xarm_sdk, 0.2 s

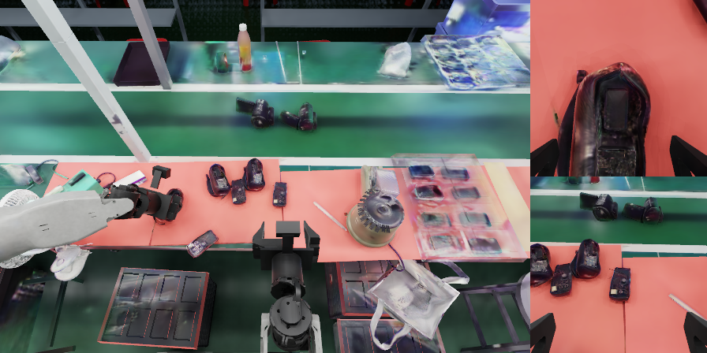R 449 -241 205, 93 1 -36, 2 -100 1, 89. L 576 102 44, 43 -12 -90, -26 -97 0, 78. Camera 229 -206 766, 53 2 -85, 3 -100 0
right.set_servo_cartesian([448.9, -241.4, 205.2, 177.8, -68.9, 3.3])
right.set_gripper_position(841)
left.set_servo_cartesian([576.2, 101.6, 44.0, 179.9, -26.2, -14.9])
left.set_gripper_position(738)

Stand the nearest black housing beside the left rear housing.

right.set_servo_cartesian([448.9, -241.3, 205.2, 177.8, -69.0, 3.3])
left.set_servo_cartesian([575.8, 100.8, 40.8, 179.5, -26.3, -14.4])
left.set_gripper_position(363)
